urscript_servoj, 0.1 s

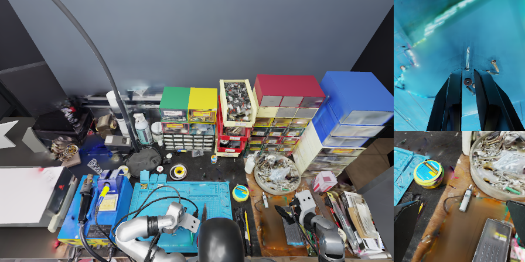R joints 12 -75 -73 -21 75 82 35, 228 -273 163, 73 35 -58, 38 -92 -7, 82. L joints -89 82 -70 -53 -11 60 -81, 182 144 31, -2 1 -100, -93 35 3, 11. Camera -74 66 935, 65 0 -76, 1 -100 0
servoj([0.2135, -1.3061, -1.2723, -0.3604, 1.3013, 1.4251, 0.6177]) # right
rq_move(0) # right
servoj([-1.5560, 1.4265, -1.2275, -0.9168, -0.1907, 1.0407, -1.4189]) # left
rq_move(222) # left

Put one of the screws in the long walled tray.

servoj([-1.5339, 1.4207, -1.2451, -0.9164, -0.1760, 1.0412, -1.3934]) # left
rq_move(223) # left
